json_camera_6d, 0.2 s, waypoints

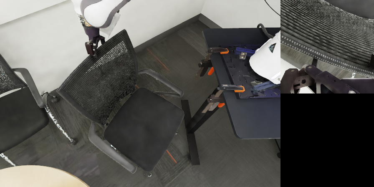R -197 -209 775, 1 51 86, -29 83 -48, 88. Camera 755, 0 -48 -87
{"arm": {"position": [-0.197, -0.209, 0.775], "rotation": [0.958, 0.241, -0.152, -0.285, 0.828, -0.483], "gripper": 0.088}}

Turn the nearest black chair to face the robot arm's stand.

{"arm": {"position": [-0.194, -0.205, 0.780], "rotation": [0.989, 0.122, -0.077, -0.144, 0.863, -0.485], "gripper": 0.088}}
